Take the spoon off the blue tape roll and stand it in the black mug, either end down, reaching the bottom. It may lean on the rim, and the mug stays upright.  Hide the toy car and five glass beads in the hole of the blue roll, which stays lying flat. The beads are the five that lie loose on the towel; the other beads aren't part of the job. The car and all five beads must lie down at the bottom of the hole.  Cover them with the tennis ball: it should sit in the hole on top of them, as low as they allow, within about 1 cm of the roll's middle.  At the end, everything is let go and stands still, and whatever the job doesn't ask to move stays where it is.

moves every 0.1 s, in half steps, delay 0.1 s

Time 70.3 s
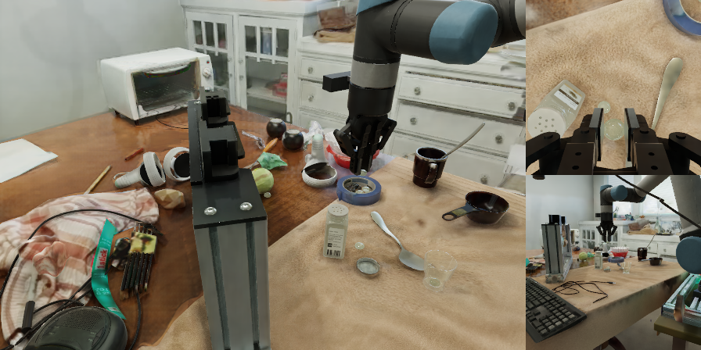C531 R545585405500600500589500545015

R559500648500526500490
R551542627500522500490
R544582604500518500490
R525622561500510500490
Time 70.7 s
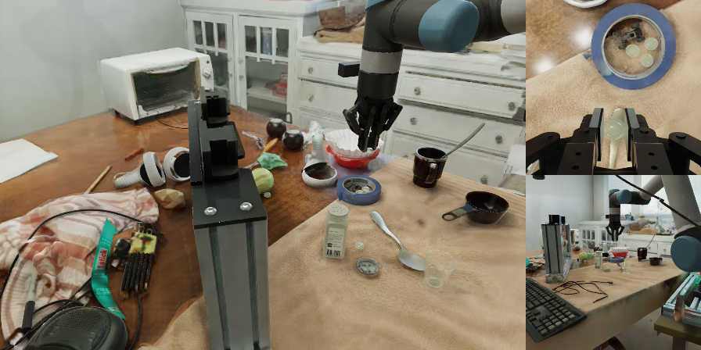C531 R555591432500600500595500530015

R513632534500506500490
R502616510
R503594503
R502558501
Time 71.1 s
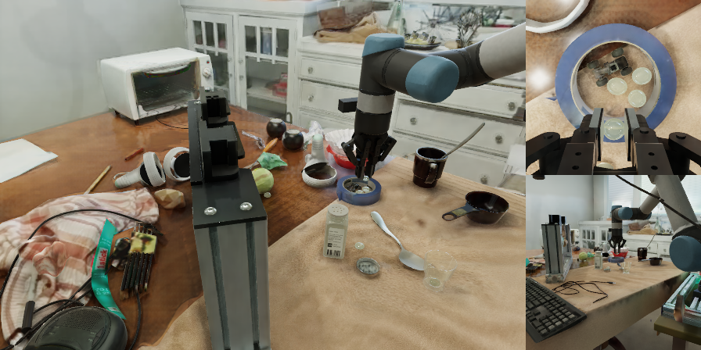C531 R557610436500600500596500528015

R503544499
R502520501
R503510499
hold
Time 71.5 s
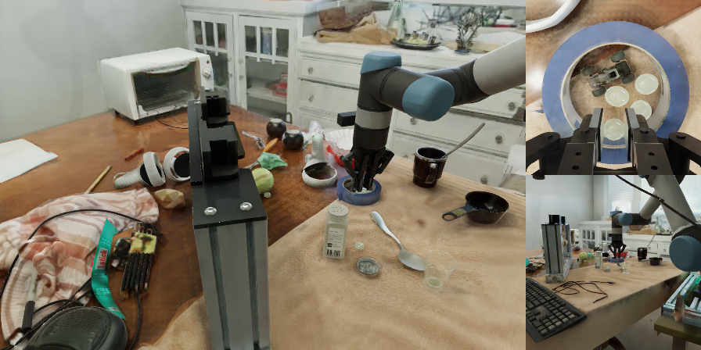C531 R557617436500600500596500528015

hold
R500500500500500500514
R500500500500500500505
R499480497500502500505
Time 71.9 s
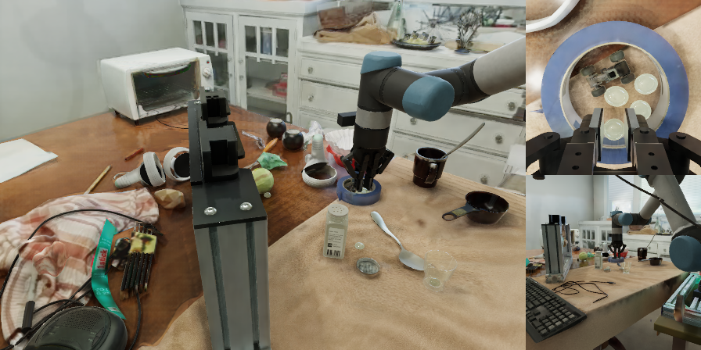C531 R557617436500600500596500528019

R500460496
R489446456500530500500
R479446419502554501500
R467464381502578501500
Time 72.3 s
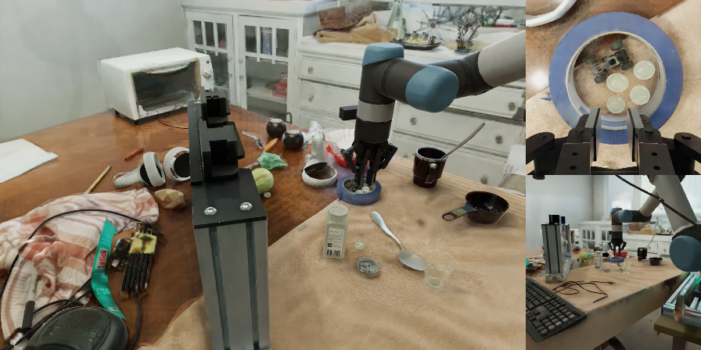C531 R556612432500600499598500518020

R466480374502582501500
R464492368500584500500
R466492369500584500500
R471494387502572501500
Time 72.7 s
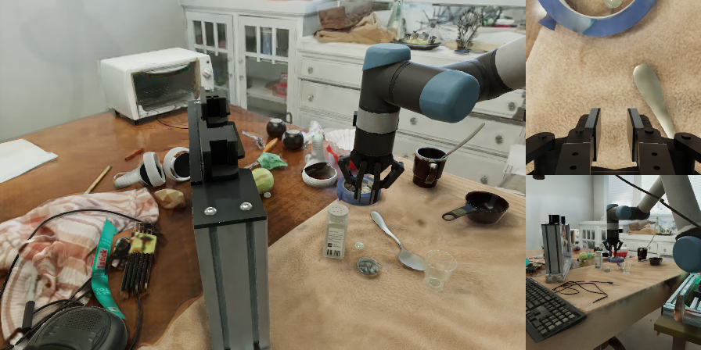C531 R551609409500600499594499467020

R475494404502564501500
R482502437502540501500
R487508459500526500500
R494506484502508501500
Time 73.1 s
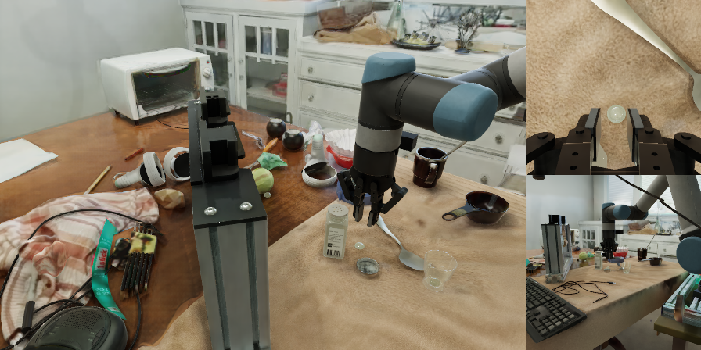C531 R547610393500600500576499435020

R497500492
hold
R498496499
R498496499
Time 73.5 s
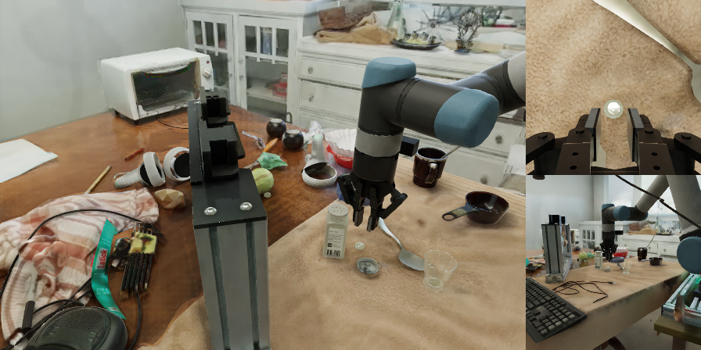C531 R546610392500600500575500434020

R498496499
R498496499
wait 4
R501520503500500500508
R502540501500500500508
R502556501500500500507
R501558498
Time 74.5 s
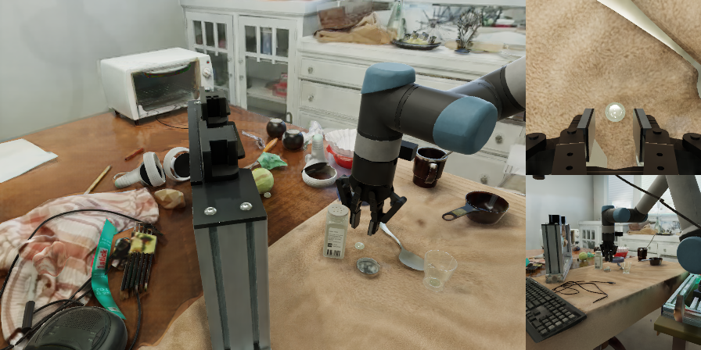C531 R546614392500600501575501434028

R500550500
R501540498
R503524499
R503516497
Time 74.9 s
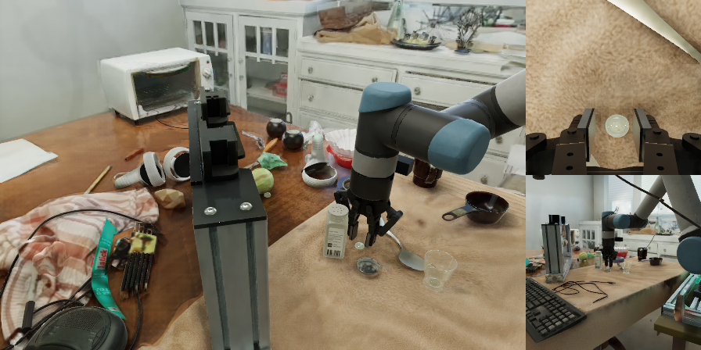C531 R546621392500600501575501434028

R503508497
R503508499
R503508499
R503508499
R501504498
